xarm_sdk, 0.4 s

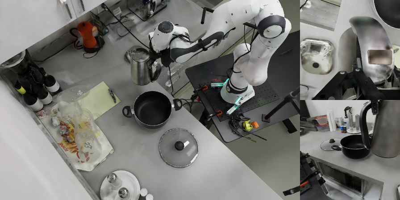R 475 -252 316, 14 -16 -98, 78 62 1, 36. Camera 780 503 1447, -17 -42 -89, -93 37 0
arm.set_servo_cartesian([474.9, -251.7, 316.1, 179.2, 12.3, 128.4])
arm.set_gripper_position(354)

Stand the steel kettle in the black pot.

arm.set_servo_cartesian([478.7, -184.5, 326.0, 180.0, 11.8, 123.0])
arm.set_gripper_position(0)
